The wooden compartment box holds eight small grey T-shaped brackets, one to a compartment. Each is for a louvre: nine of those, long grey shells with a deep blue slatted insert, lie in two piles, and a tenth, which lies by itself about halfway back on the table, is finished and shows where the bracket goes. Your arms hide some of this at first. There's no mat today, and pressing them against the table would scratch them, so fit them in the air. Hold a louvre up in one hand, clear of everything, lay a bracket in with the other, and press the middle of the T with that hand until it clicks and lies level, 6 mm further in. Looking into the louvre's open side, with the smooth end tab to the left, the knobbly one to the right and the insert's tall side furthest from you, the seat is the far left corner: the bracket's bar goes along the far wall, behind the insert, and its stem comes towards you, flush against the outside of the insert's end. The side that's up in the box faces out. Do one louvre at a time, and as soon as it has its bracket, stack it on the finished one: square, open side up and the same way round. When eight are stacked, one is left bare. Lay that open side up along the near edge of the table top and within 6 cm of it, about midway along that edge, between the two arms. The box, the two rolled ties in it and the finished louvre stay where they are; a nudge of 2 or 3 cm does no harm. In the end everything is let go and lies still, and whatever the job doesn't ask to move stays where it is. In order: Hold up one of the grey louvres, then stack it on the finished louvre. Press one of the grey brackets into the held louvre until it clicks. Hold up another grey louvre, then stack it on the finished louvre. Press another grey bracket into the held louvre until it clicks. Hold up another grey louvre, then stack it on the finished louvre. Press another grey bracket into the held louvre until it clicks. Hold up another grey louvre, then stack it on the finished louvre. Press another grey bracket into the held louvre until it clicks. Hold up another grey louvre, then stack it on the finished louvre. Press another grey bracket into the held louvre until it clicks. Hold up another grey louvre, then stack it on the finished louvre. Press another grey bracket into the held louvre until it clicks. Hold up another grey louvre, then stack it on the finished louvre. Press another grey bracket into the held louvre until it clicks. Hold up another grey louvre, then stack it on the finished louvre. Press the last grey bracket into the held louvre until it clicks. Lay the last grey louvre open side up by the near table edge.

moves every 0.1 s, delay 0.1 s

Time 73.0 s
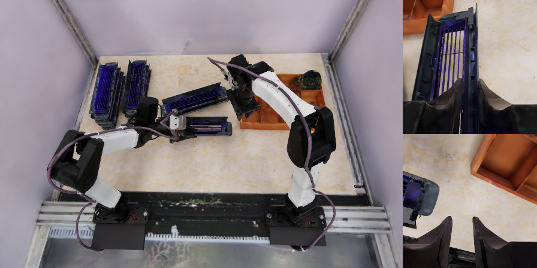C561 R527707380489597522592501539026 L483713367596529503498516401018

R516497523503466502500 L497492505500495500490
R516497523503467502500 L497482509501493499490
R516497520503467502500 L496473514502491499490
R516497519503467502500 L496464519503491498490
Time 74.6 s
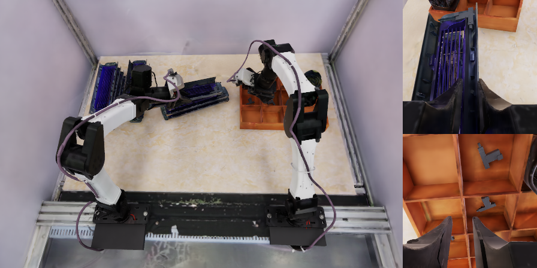C561 R551717406478597505513497599026 L478699400591531529524516404018

R507497508500479503500 L489495544505498499490
R502494504500484504500 L493494530505500499490
R502495503500483504500 L492495531505500499490
R503495504500482504500 L492495531505501498490
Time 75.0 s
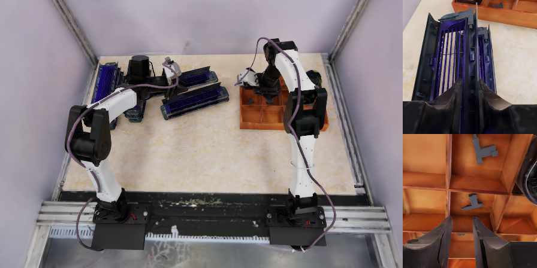C561 R555720410478598502496497600026 L474700413589531533530516406018

R504495506500483504500 L492494533506501498490
R504497505500484504500 L490496532506501498490
R503497501499486504500 L492496525505501499490
R500495499499487504500 L496493521506503498490
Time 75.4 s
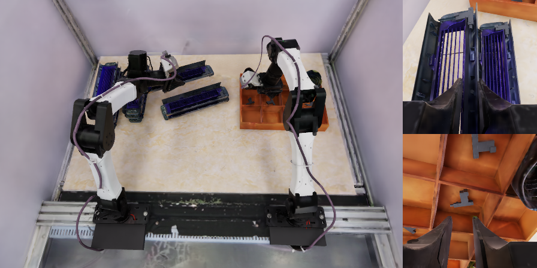C561 R558722414478598499481497598026 L471702423587532537533516407018

R498492498499490504500 L499491515506503498490
R497493497499492504500 L499491512506503498490
R497493496499494504500 L499491510505503498490
R497494496499495504500 L499491511506504498490
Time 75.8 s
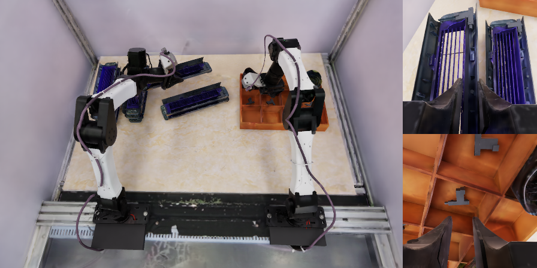C561 R559723415478598497472497596026 L469704428587532538535517408018

R497493497499496504500 L499491511506504498490
R497495497499497504500 L500494508505504498490
R496497496498498504500 L501495505505504498490
R495498494498499504500 L502495502505504498490
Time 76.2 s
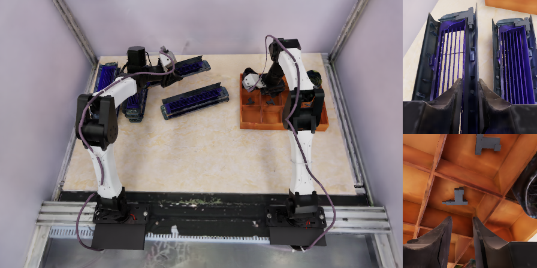C561 R560724416478597496468497595026 L468705431586532539536517408018

R495496494498499504500 L502493502506504498490
R495493495498500504500 L503490502506504498490
R495493495499500504500 L503490502506504498490
R495492495499500504500 L503490502506504498490
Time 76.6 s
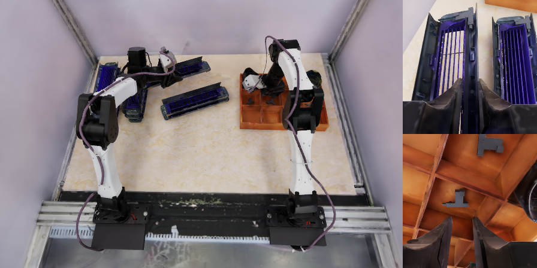C561 R560726416478597495468498595026 L468706431586532539536516408018

R495491494499500504500 L502490502506504498490
R495491494499500504500 L502490502506504498490
R495491494499500503500 L501491502505503499490
R496491495 L501492502504502499490
